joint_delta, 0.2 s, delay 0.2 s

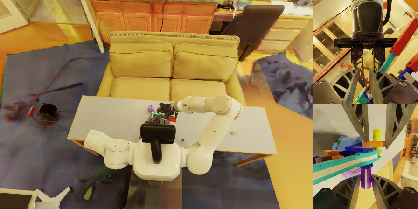R joints 38 -63 -71 -111 4 -17 -14, 416 7 376, 18 69 -70, 18 68 71, 15. L joints 56 -41 22 -117 3 17 78, 344 8 402, 89 -43 16, -19 -66 -73, 15. Camera -164 -8 1500, 49 3 -87, 6 -100 0

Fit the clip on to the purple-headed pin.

R500500500500500500500485 L546516450512531483472485
